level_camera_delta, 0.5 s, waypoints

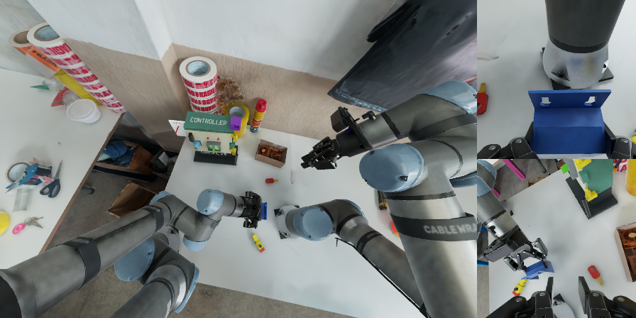R 263 435 177, -54 84 -11, 41 37 84, 33. L 146 680 27, 67 74 -6, -10 0 -100, 72. Camera 762, 7 92 38, 100 -7 0

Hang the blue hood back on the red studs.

R500500500500500500501 L430472608497434515460
